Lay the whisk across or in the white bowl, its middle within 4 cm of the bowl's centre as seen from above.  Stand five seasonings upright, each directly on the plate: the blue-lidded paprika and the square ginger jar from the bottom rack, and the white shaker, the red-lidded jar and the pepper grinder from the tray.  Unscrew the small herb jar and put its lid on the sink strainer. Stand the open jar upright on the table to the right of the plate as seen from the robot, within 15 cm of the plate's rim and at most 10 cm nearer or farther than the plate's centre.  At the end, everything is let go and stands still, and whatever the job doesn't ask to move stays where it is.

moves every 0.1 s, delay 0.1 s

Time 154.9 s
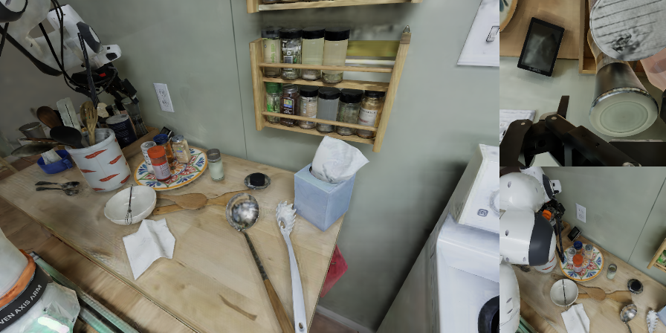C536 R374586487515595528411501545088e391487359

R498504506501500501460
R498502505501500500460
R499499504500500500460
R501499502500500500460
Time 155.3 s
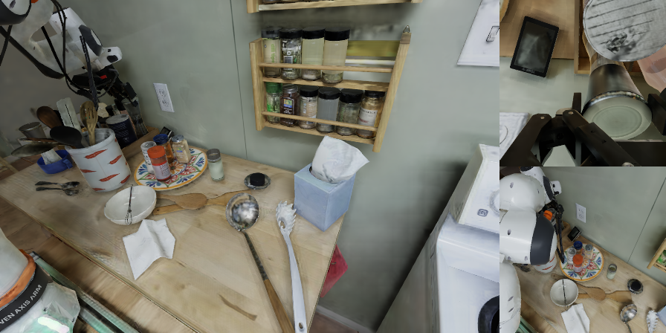C536 R373588488515594529411500545066e391488360

R501499502500500500460
R501499501500500500460
hold
hold
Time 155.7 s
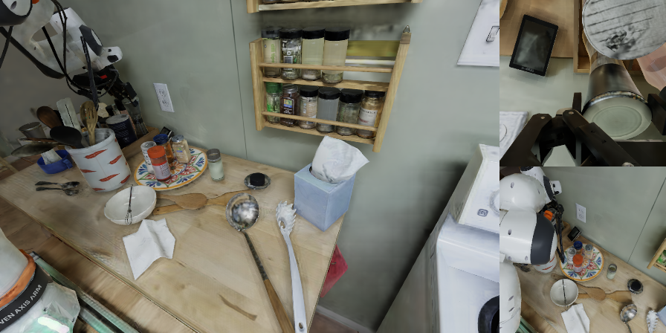C536 R373588489515594530411500545066e391488360

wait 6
R500486499
R500473499
R499455498
R498440495
R499431490
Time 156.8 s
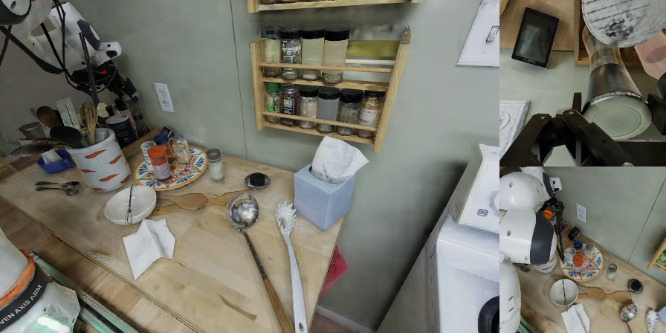C536 R374582490516594530411500546066e391488359

R501429487
R510438480
R518448476
R526460471
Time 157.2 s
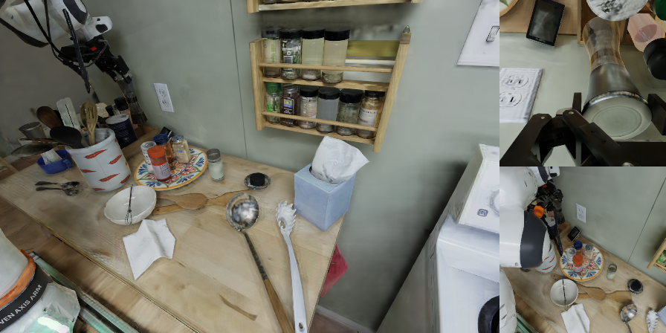C536 R375563489516594531411500546066e389483353

R530469468
R532476463
R532480460
R531483457
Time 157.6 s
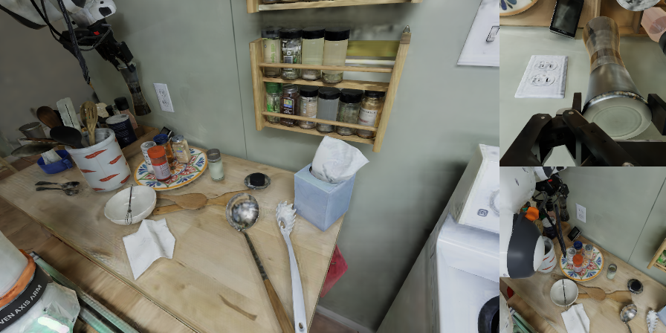C536 R386554484515594530411500546066e389479346

R531484455
R530488453
R530491453
R530495452
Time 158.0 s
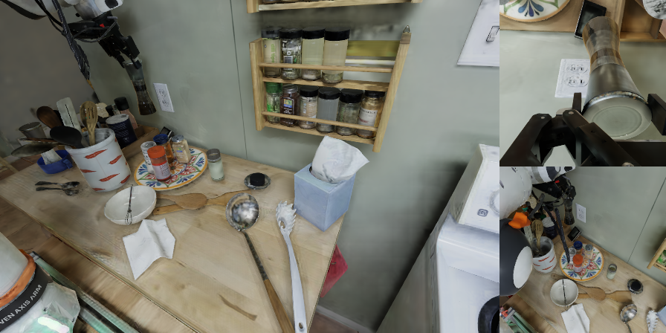C536 R396550475515595528411500546066e387474337

R530497452
R530500451
R529501451
R529501451
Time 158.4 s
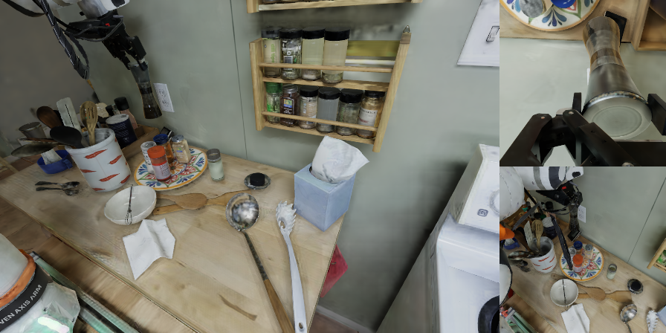C536 R405549464514595527411501545066e384471328

R529501452
R529501452
R529501453
R529502453
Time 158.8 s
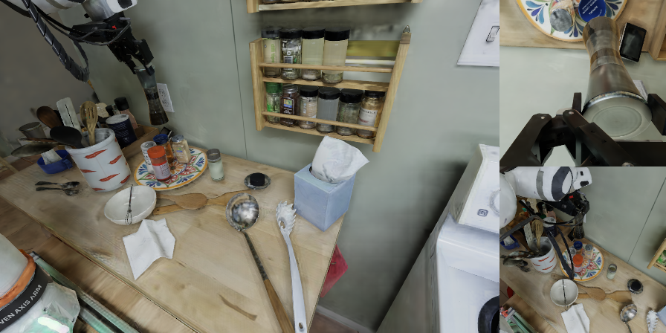C536 R414551452514595527411501545066e379470319

R528502453
R528501454503500500490
R528501454503500500490
R528502455503500499490
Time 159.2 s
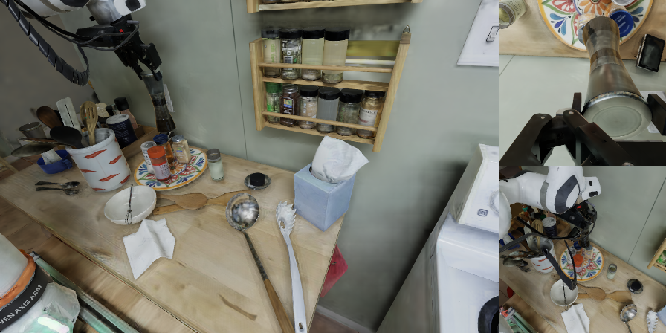C536 R424552440514595526411501545066e376469312

R528503456504500499490
R525511460504500500490
R521519463504500500490
R513530472504500500490
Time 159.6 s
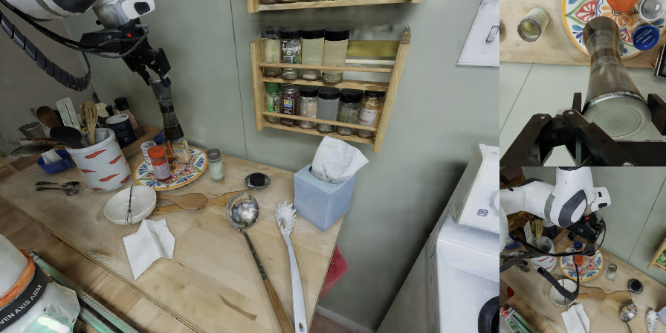C536 R433554429515595526411501546066e374469306

R506539481504500499490
R500543489503500499490
R498545494503500500490
R497545498
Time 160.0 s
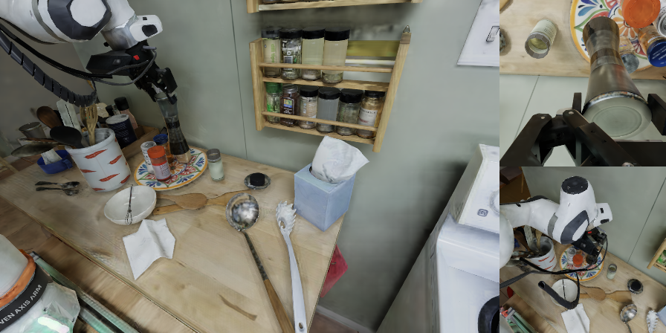C536 R435566424515595527411501546066e374469305

R497542501
R498534502
R497527503
R497521504503501500490
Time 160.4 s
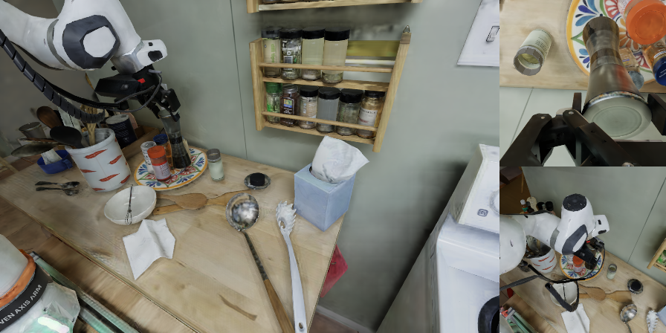C536 R434578424514595527411501545066e377469310

R497517504503501499490
R498513503503501499490
R499511502503502499490
R500509501502502499490
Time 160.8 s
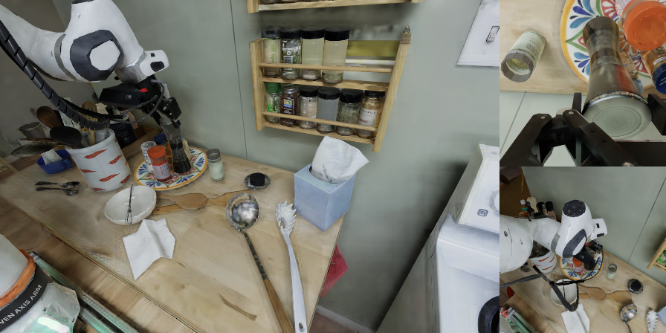C536 R432584425514595528410500544066e379469313

R500509501502502499490
R500508501502502499490
R501508501502502499490
R501507500502502499490
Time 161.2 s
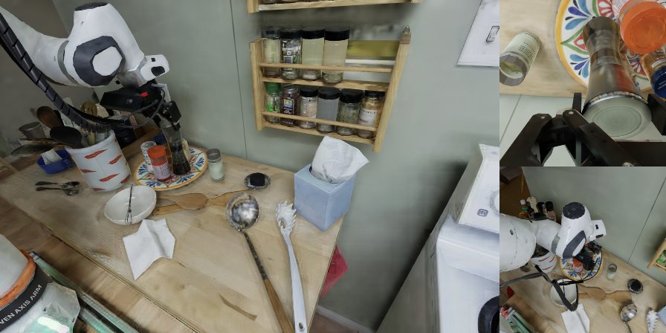C536 R431586427513595528410500543066e380469315

R502504499502502498490
R503502499502502498490
R504501498502502498490
R504501497502503498490
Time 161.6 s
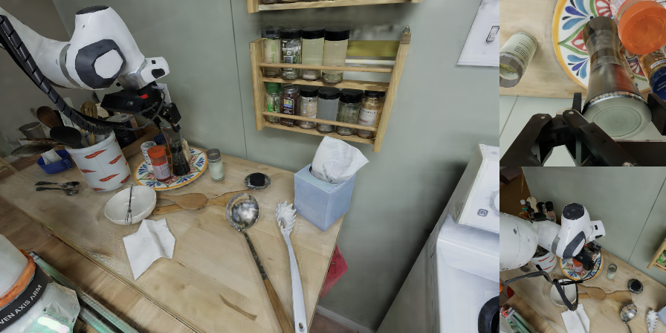C536 R431588427513595528410499543066e381469316

R504501497502503499490
R504501496502502499490
R504501496
R503501495
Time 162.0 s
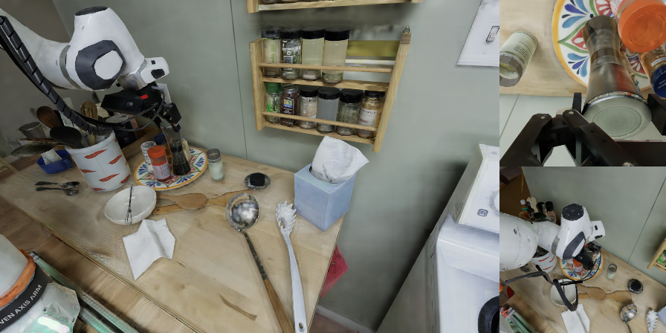C536 R431588428514595529410499544066e381469317

R503501495
R502501494
R502501494
R501501495
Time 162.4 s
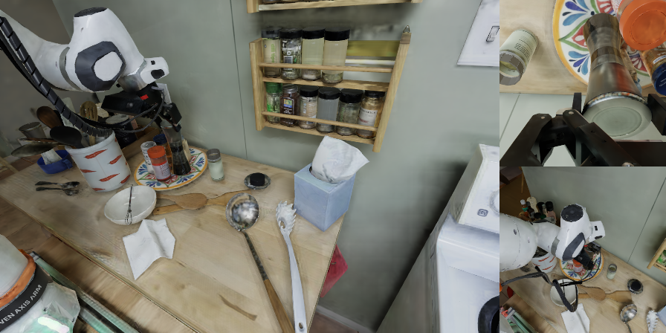C536 R431588428515594530411499545066e381469317

R501501495
R500502496
R499502496
R499502497
R499502497
R499502497
R499502498
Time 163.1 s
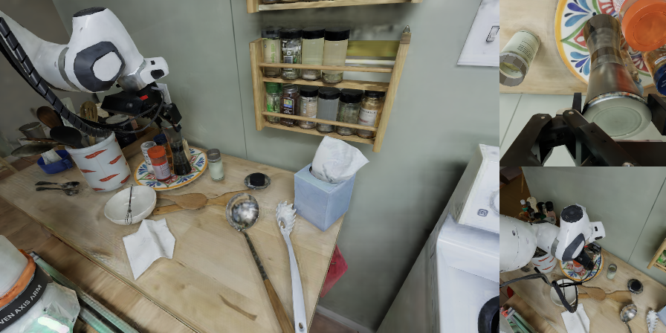C536 R432587427515594530411500545066e380469316

R500502498
R500502499
R500502499
R500502499499500500517
R500502499499500500517
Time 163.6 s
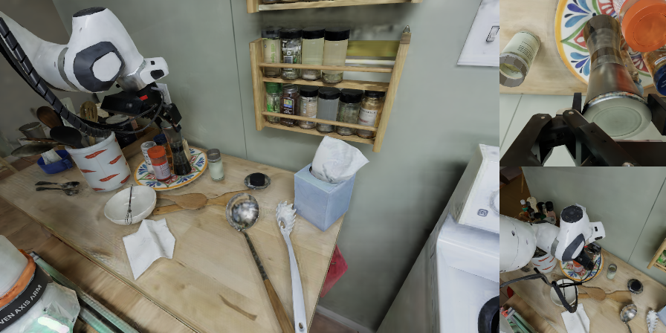C536 R432587427515594530411499546066e380469316

R500502499499500500517
R499500501499499500511
R498497505
R497495507
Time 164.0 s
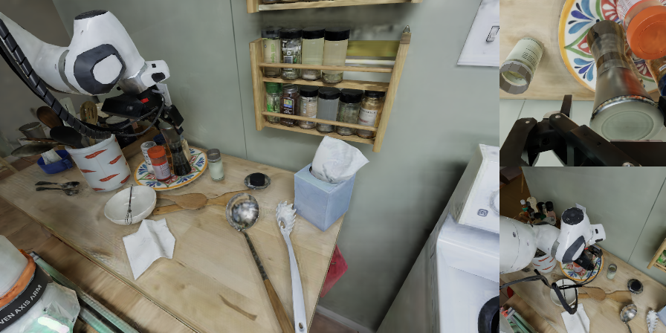C536 R432589425515595529411500546083e380469316

R497495507
R498496506
R499497505
R499498503
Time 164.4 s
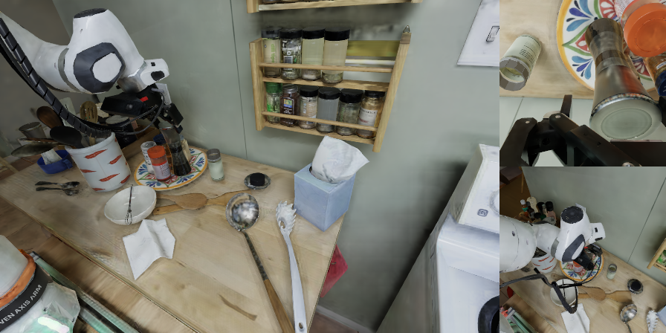C536 R432588426515595529411500545083e380469316

R499499502
hold
R498491498
R498481495
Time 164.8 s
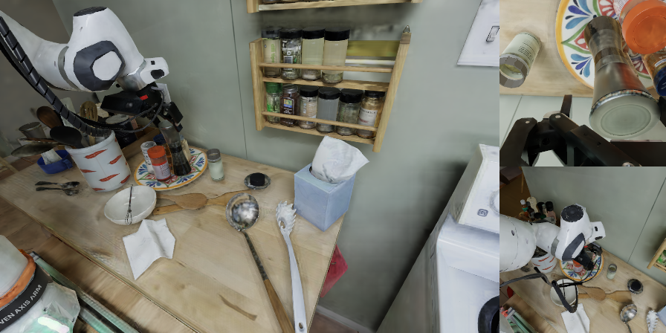C536 R432588426515595529411500545083e380469315

R497466492
R496454488
R494447486
R492445485
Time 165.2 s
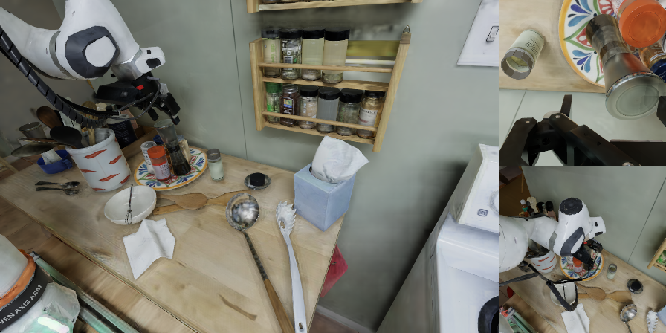C536 R431579425515595528411501545083e377469311

R491452486
R490460488
R492476492
R494489496502500503500
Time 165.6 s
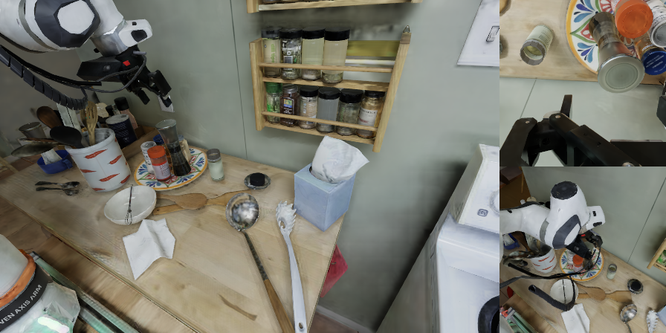C536 R430565422517595528411503545083e370470301

R495498499502500503500
R496502500501500503500
R496503500501500503500
R496502500501500503500
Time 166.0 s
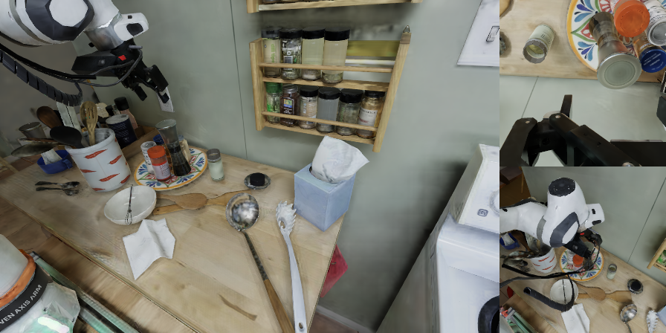C536 R430562421517594528411502546083e369470299

R497502500
R498502500
R498502500
R499502500
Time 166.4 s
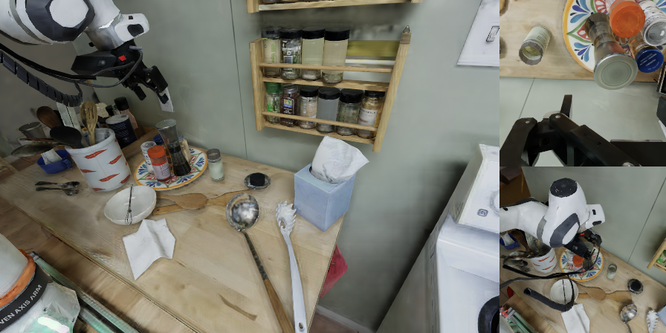C536 R429562421515595529411500546083e369470299

hold
hold
hold
hold
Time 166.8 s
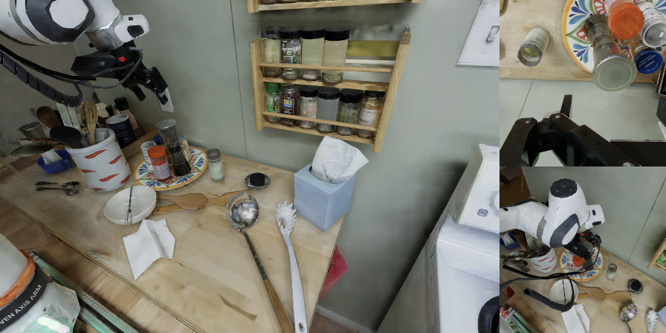C536 R429563421515595529411500545083e369470299

hold
hold
hold
hold
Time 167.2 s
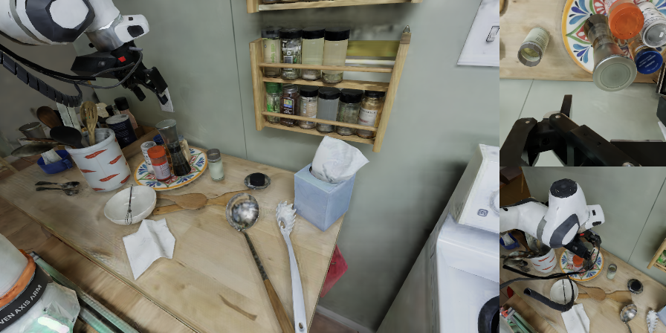C536 R429563421515595529411500545083e369470299

hold
hold
hold
hold
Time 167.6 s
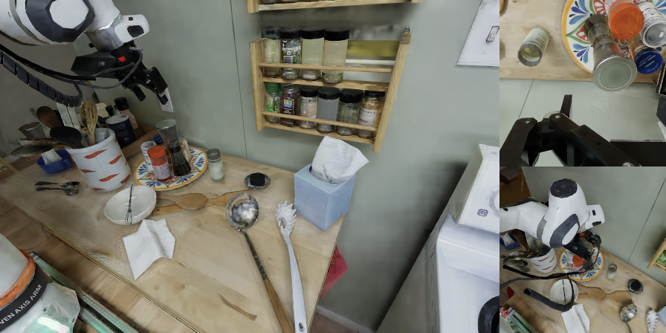C536 R429563421515595529411500545083e369470299

hold
hold
hold
hold
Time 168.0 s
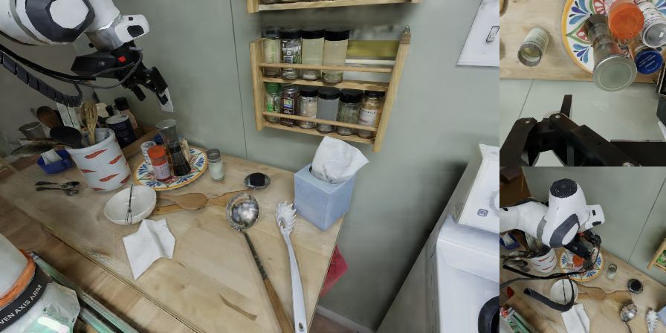C536 R429563421515595529411500545083e369470299

done
